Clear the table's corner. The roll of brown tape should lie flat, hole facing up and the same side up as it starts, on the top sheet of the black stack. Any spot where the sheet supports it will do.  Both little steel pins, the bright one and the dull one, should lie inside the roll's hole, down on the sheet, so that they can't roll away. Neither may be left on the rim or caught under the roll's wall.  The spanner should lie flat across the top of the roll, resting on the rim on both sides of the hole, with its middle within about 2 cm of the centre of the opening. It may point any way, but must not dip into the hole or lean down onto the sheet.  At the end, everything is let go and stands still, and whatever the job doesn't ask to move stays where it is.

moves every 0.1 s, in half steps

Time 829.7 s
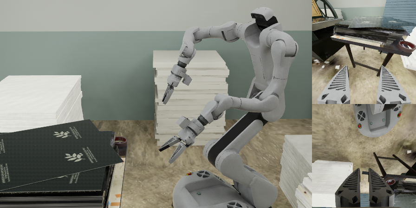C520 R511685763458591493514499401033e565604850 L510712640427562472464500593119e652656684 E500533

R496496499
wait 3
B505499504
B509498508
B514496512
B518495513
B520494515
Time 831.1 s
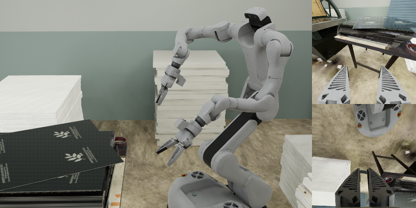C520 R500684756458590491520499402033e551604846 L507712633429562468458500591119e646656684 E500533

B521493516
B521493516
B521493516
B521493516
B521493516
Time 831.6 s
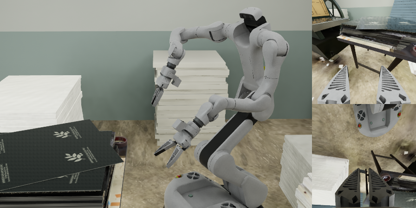C520 R494684751459590489524499403033e540604843 L506712628430562465455500589119e642656685 E500533

B521493517
B521493516
B521493516
B521493516
B521493516
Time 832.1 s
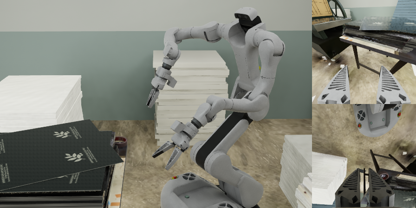C520 R487684745459590488527499404033e530604839 L504712623432562462451500587119e638656685 E500533

B521493516
B521493516
B521493517
B521493517
B521493517
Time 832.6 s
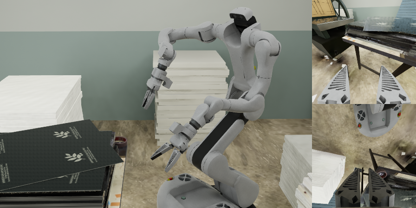C520 R481684739460590486531499405033e520604835 L503712618433562459448500585119e634656686 E500533

B521493516
B521493516
B521493516
B521493516
B521493516
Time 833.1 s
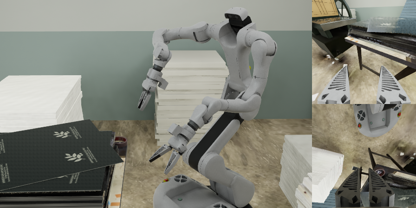C520 R475684733460590484535499406033e510604830 L501712613435562457444500583119e630656686 E500533

B520493516
B520493516
B520493516
B521493516
B521493516
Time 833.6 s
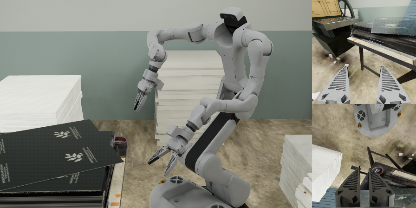C520 R469684727461590483539499408033e500604825 L500712608437562454441500581119e626656686 E500533

B521493516
B521493516
B521493516
B521493516
B520493516
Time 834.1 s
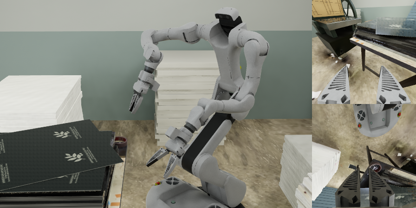C520 R463684720462590481542499409033e491604820 L499712602439562452438500578119e622656686 E500533

B520493516
B520493516
B521493516
B521493516
B521493517
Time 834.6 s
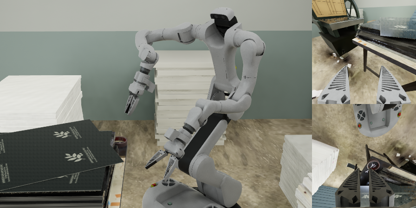C520 R458684714463590480546499411033e482604814 L499712597441562449435500576119e618656685 E500533

B521493516
B521493516
B521494516
B521494516
B521494517
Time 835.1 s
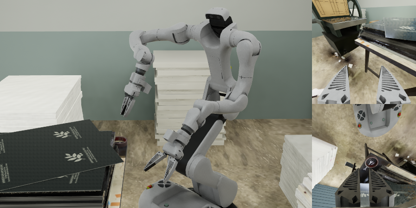C520 R453684707463590478550499413033e472604809 L498712593443562447432500573119e614656685 E500533

B521495517
B521495517
B521495516
B517497511
B512498507
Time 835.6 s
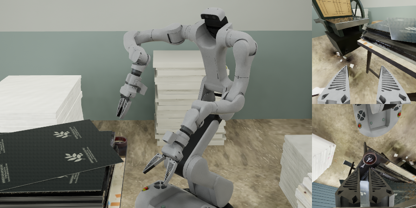C520 R448684701464590477553499415033e464604803 L498712588445562445429500571119e610656685 E500533

B508499504
hold
hold
hold
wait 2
R503502497e499498499
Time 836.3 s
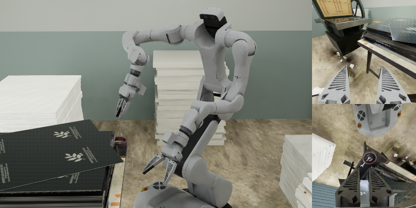C520 R447685700465591477553499415033e462604801 L497712587445562445429500570119e609656685 E500533

R513512490499500496500e499498493
R523520478496500493500e495498486
R533532471497500491500e492496477
R536538465497502491500e489492469
R530538462494502494500e488484464
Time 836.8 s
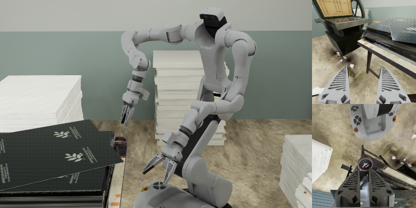C520 R456695696471593477552495415033e461603797 L497712587445562445429500570119e609656685 E500533

R522540465494502497500e486478466
R505536470e486472463
R490534479497502506500e485466462
R472530488497502508500e485460464
R455522494497502511500e486456469
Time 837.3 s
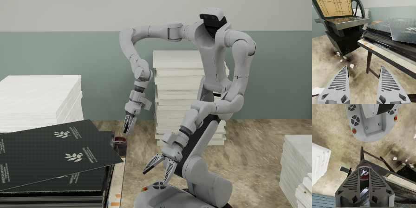C520 R456708696470593478550496414033e458596790 L497712587445562445429500570119e609656685 E500533

R439512501498502516500e488454473
R433504503497502517500e490456476
R435498505497500517500e492460483
R445492504497500514500e494468489
R465490498497500508500e497480491
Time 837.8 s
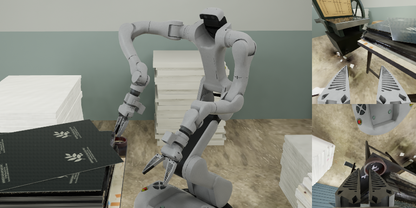C520 R443711700459589479549502413033e456587785 L497712587445562445429500570119e609656685 E500533

R485492493e499492496
R496494493
R499498496
R499498496
R500498497
R501498496
R501498496
hold
R500512497e502506493
R501536496e500520483
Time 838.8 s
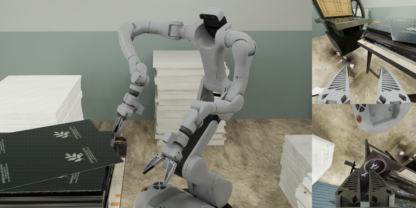C520 R441712698458588477549501413033e456587784 L497712587445562445429500570119e609656685 E500533

R501546499e503526480
R504530501e502518487
R504512501
hold
hold
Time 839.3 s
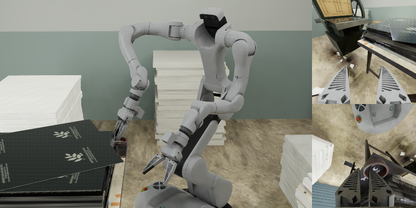C520 R442716698458588478549501413033e456590782 L497712587445562445429500570119e609656685 E500533

hold
hold
R499500501500500500467
R499500501500500500467
R500500500500500500486
R501500501501500499492
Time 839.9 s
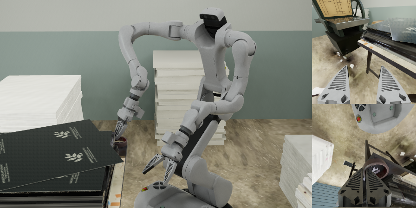C520 R442716698458588478549501413009e456590782 L497712587445562445429500570119e609656685 E500533

R501500501501500499492
R501500501501500499492
hold
hold
R501492501
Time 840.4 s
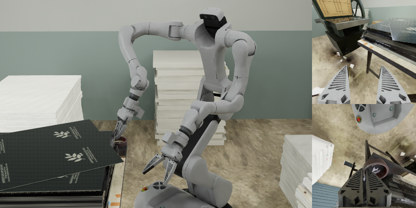C520 R442716698459588478549501413009e456589782 L497712587445562445429500570119e609656685 E500533

R501486501
R510478510
R517474520
R528460531
R533444537
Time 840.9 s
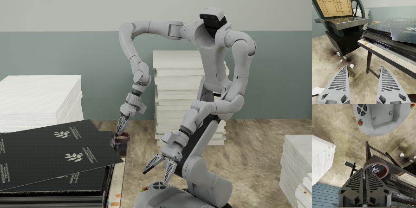C520 R446710703459589479549502413009e456585787 L497712587445562444429500570119e609656685 E500533

R524414524
R508388509
R496378496
R489378489499500499492e509430533
R461394463499498496492e506428506
